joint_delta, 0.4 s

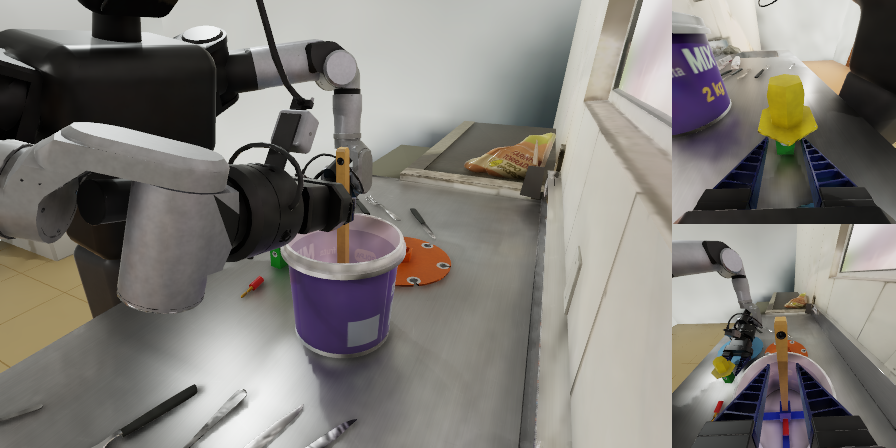R joints -82 -68 80 -83 1 -53 -11, 431 -14 230, 0 98 -18, 100 1 2, 40. L joints 90 153 31 -99 42 -65 84, 229 124 31, -9 -96 -26, -100 9 0, 49. Camera 666 -477 424, -42 81 -41, 89 46 0

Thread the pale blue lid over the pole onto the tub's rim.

R483470498498505474513501 L477474478505478477482501
